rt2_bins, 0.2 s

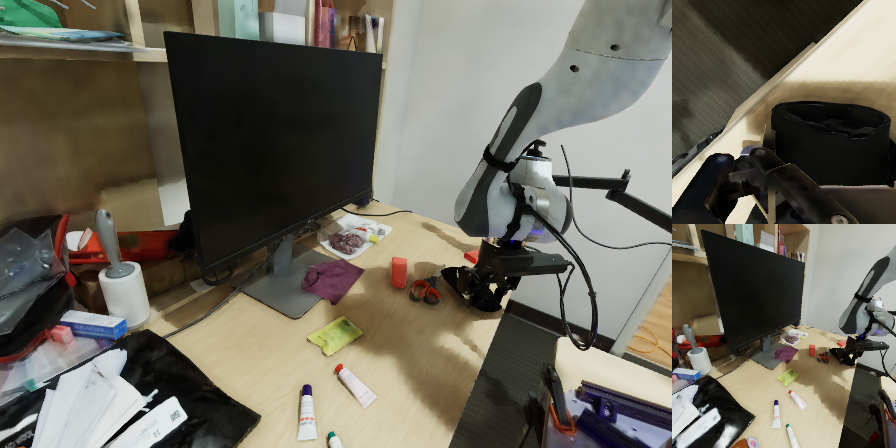R 290 -326 14, 0 -1 -100, 70 71 -1, 71. Camera 248 398 507, 47 -76 -45, -82 -56 8

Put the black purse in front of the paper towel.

0 163 114 146 129 128 158 166
